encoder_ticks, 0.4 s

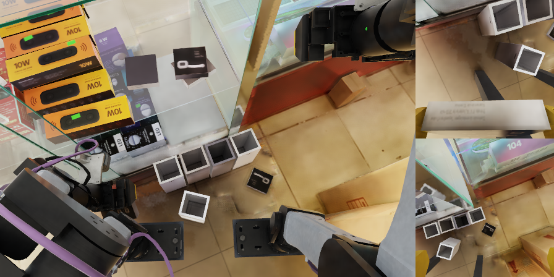R joints -12 76 99 -83 -6 -12, 275 -201 798, 51 0 -86, 2 -100 1, 93. L joints 52 79 18 -32 15 48, 112 233 440, 18 -21 -96, 6 -97 22, 86. Camera 2 16 1156, 33 -3 -94, -4 -100 2
1910,2914,3170,1108,1976,1916,93,2642,2950,2249,1688,2224,2592,86

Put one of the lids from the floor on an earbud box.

1910,2914,3170,1108,1976,1916,93,2372,2955,2178,1856,2206,2656,62
